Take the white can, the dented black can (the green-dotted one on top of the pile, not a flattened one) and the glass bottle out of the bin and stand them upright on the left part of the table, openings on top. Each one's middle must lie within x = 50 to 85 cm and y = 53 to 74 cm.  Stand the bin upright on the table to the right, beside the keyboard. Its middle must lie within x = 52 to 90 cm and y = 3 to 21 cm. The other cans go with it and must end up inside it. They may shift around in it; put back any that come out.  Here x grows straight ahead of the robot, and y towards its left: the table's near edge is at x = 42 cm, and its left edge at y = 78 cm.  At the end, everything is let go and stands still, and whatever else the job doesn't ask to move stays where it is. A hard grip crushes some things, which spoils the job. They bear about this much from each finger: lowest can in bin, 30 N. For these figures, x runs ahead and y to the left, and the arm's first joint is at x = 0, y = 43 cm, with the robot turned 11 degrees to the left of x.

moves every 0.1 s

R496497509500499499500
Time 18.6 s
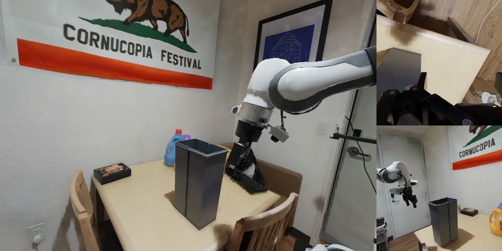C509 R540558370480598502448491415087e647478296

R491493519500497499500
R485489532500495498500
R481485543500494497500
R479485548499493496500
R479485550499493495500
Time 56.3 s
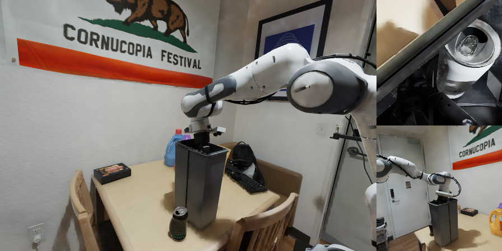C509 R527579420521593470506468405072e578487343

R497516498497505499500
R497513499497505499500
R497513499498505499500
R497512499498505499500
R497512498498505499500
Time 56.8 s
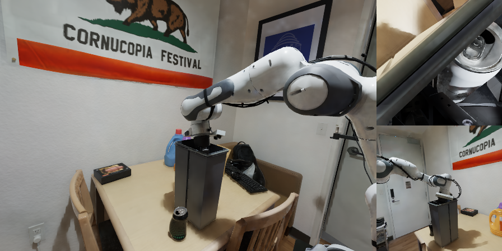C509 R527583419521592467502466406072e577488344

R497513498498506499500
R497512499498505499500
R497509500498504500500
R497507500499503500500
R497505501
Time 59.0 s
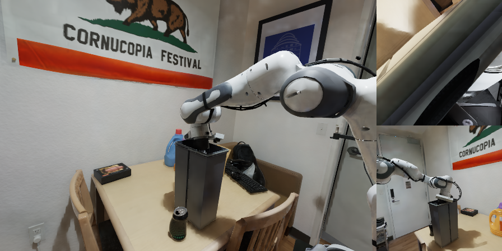C509 R526586418519592465498465406063e577489346

R501499500499500500460
R502499500499500499460
R502500499499500499460
R502500499499500499460
R502500500500500500460
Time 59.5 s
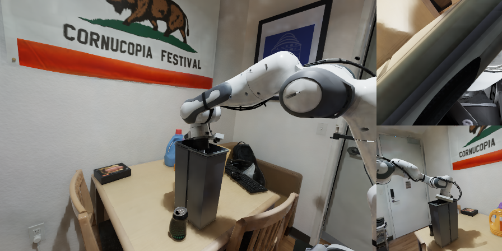C509 R526586418519592465498464407055e576489346

hold
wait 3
R503491502503501496490
R504483503506503492490
R506474505509504488490
R507468506511504486490
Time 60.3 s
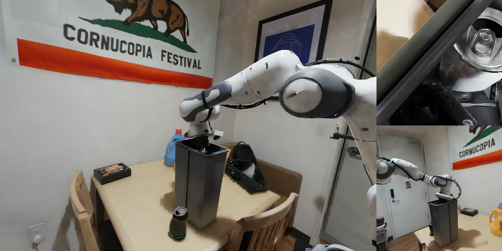C509 R528583419524591467492468405055e576489346

R506464506512504485490
R505463505513504485490
R502458502509501491490
R500453500505497497490
R499447498501495502490
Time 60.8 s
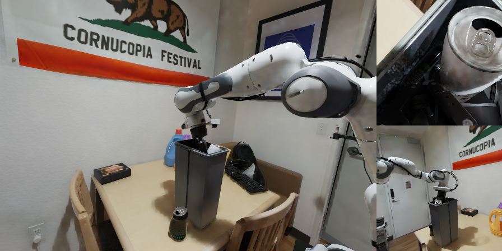C509 R528569421534591475487478403055e576488344

R499442497500493505490
R500438498500493504490
R501436499501494502490
R502435501503496500490
R502435504505498498490
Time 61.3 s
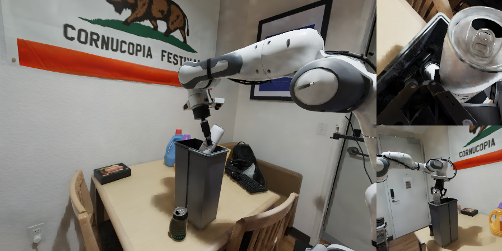C509 R528547419531592476491478403055e579486343

R501444505505498497490
R501452506505499497490
R500471507504499497490
R498486507503499497490
R498497507503499497490
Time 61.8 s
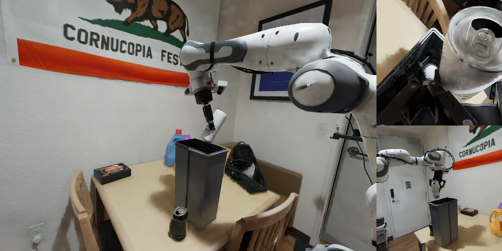C509 R529532419531593478490481402055e579486344

R498501507502499497490
R499501506502499497490
R499499505502499498490
R499499504
R499498502
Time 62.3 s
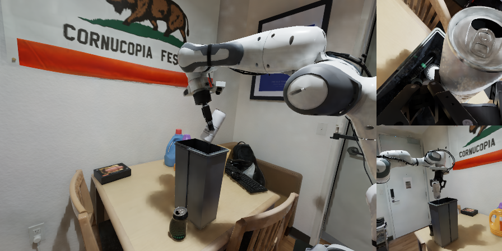C509 R528533420533592480490482402055e578488345

hold
hold
hold
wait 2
R493499491500497500490
R485498482501495500490
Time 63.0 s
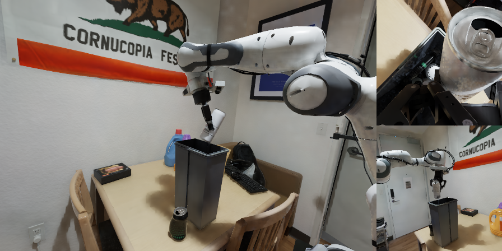C509 R528532420534592481491483402055e578488345

R476497471502492499490
R470496464502491499490
R468495460503490499490
R478496470502494499490
R480503472503494499490
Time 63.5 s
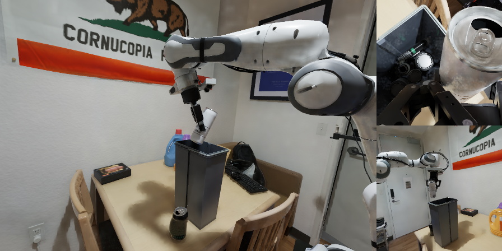C509 R516532409538592487504484401055e575488340

R479511472502494498490
R475517469503492497490
R480516475502494498490
R482526481503495497490
R483536486503495497490
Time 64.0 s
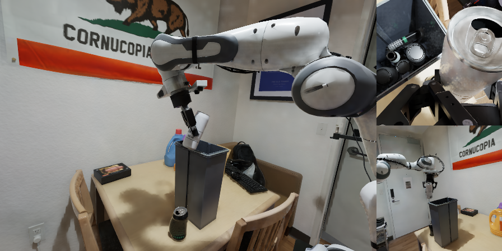C509 R510535401542590491513484402055e572488337

R483545488504494496490
R486538490503495497490
R487539488503495497490
R487540488503494497490
R486544487504493497490
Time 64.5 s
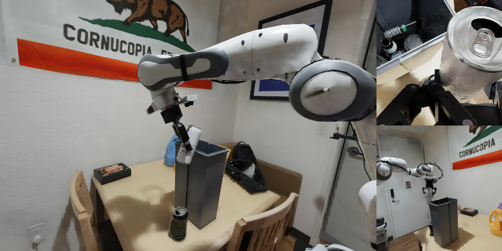C509 R504548398548588496520485403055e569490335

R489537489504495498490
R489538488504494498490
R488540487504494498490
R487544485504493498490
R490536487503494498490
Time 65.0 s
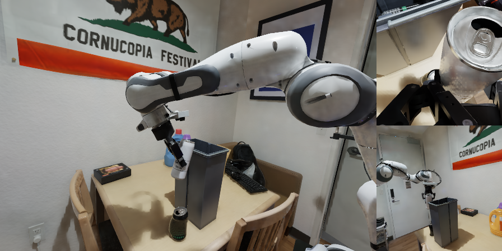C509 R499562394552585503529486405055e565492332

R490538486504494498490
R488539486504493498490
R487544484505492498490
R490536486504494498490
R490537486505494498490
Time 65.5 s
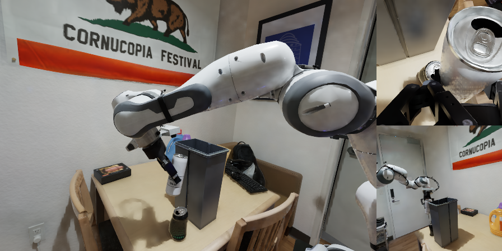C509 R495576390556582510537486408055e561496330

R489539486505494498490
R487543484506493498490
R490535486505494499490
R490537486506494498490
R489539486506493498490
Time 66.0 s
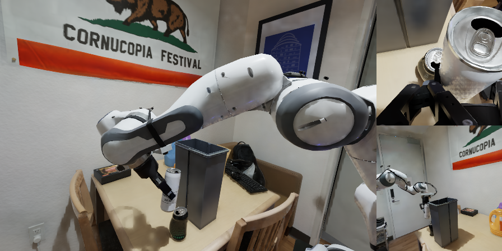C509 R490590385559579519546487412055e555501327

R488543485506492498490
R491536487506494499490
R491537487506494499490
R491539487506494499490
R490543486507493498490
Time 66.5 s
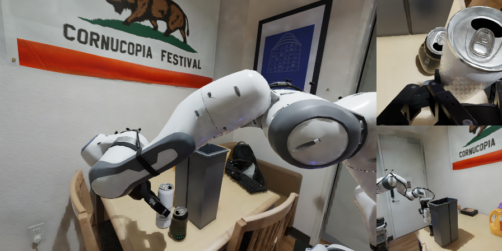C509 R486604381560575528554488417055e550507325

R492535488506494499490
R492537489506495499490
R492535491505496500490
R492533493505496501490
R492530494505497501490
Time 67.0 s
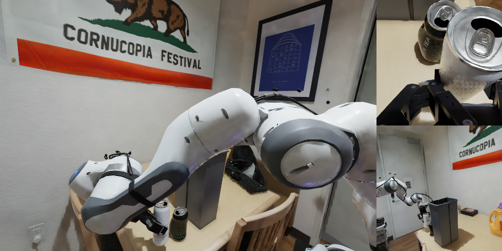C509 R485617378561572534559488420055e546514322

R492524495505498501490
R493520496504499502490
R493517496504499503490
R493514497503500503490
R494512497503500503490
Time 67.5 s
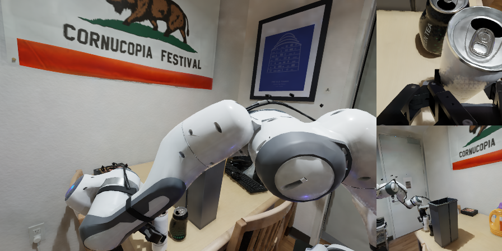C509 R484624377561570537561489421055e544518322

R494512497503500503490
R495512496503500503490
R495513496503500503490
R495510497503500503490
R495507497503500503490
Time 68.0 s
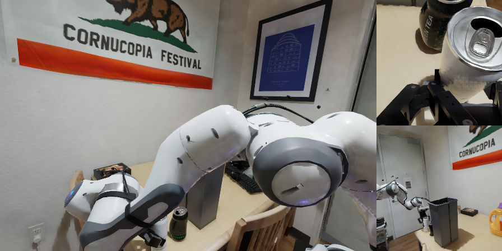C509 R484627377561570537561489422055e543520322

R495504497503500503490
R495502497503501503490
R496502497503501503490
R496502497503501503490
R497502497502500502490
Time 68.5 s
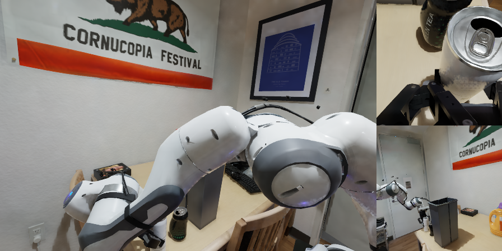C509 R483628377560571538561491421055e543520322

R499502498
hold
R502500501
R503499502
R503499502
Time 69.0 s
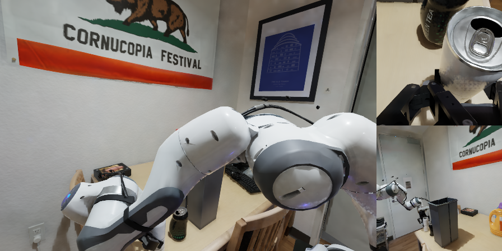C509 R482628376559571539561492421055e543521321

R503499501
R502499500
hold
hold
hold
hold
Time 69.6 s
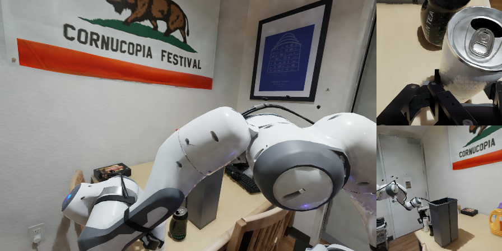C509 R483628376559571539561492421055e543521321

R501499499500500500532
R500498499500500500532
R499496498500500500532
R497493497500500500524
R492483494500500500514
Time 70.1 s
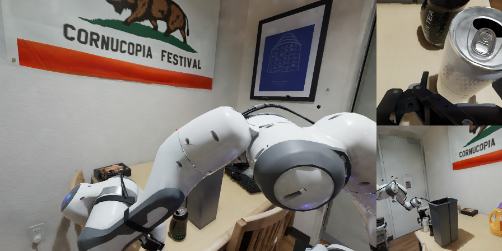C509 R482628376559571539561492421082e543520321

R488473491500501500505
R481455486499502501500
R476441482499504502500
R482430489498508507500
R490425497496512512500
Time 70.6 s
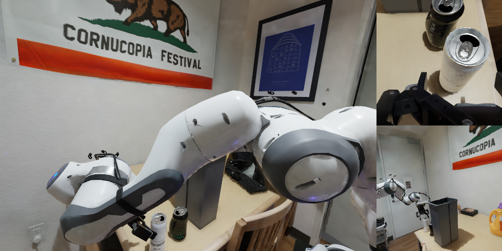C509 R476614373556573540561496421087e545516319

R504428515495515514500
R516431529495516516500
R525437538494516515500
R528442540494514515500
R526446540494513515500
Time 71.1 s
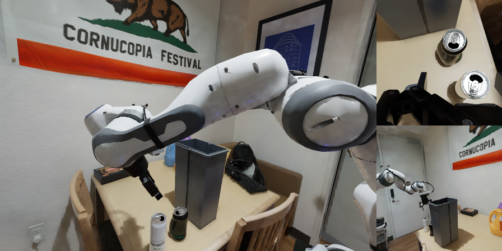C509 R480585386546584528546505411087e557499325

R524447539495511515500
R523448540495510515500
R521447540495508515500
R521447541495508515500
R521446541495507515500
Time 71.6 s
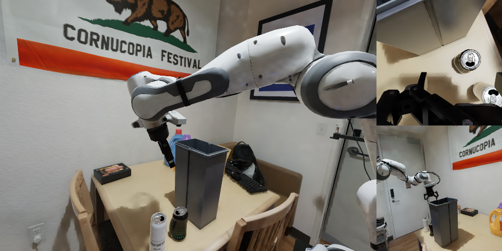C509 R489564404533592521532509406087e570488331

R524450543496508516500
R528453545496508517500
R528466542496507516500
R528476538496506514500
R526485533496505512500
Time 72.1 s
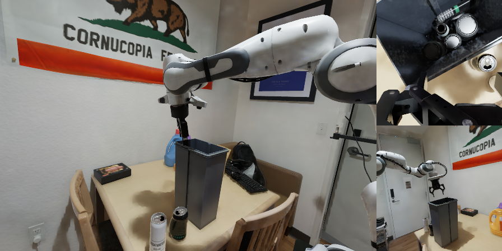C509 R501548422517597516519512403087e582482335

R517492522497503509500
R516494522497503509500
R515494522497502509500
R515493523497502509500
R515493522497502508500
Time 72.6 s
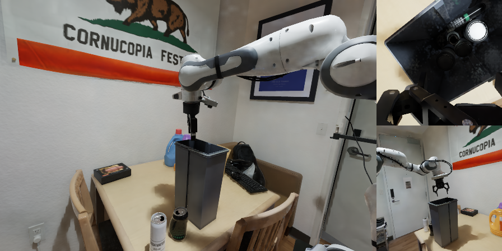C509 R509546432509599513512512401087e587479337

R511494517497501506500
R507495513498501505500
R504495510498500505500
R502496509498500505500
R502496509498499504500
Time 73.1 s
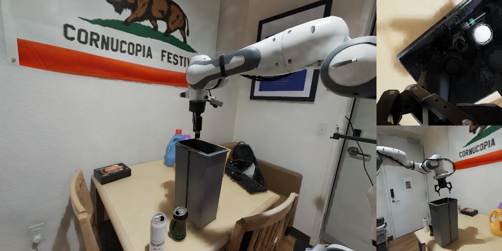C509 R513545436505599511508510401087e589479338

R502496509499499504500
R502496509499499504500
R501496508499499504500
R500496506498499503500
R499496504499499503500
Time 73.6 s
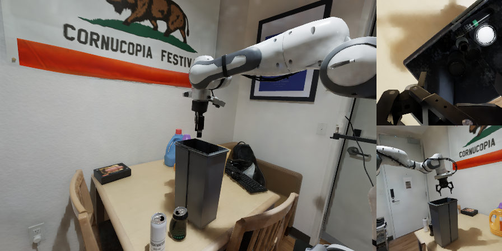C509 R515545439502599510506510401087e590479339

R497496502499498502500
R496496501499498502500
R496497501499498502500
R496497501499498502500
R497497502
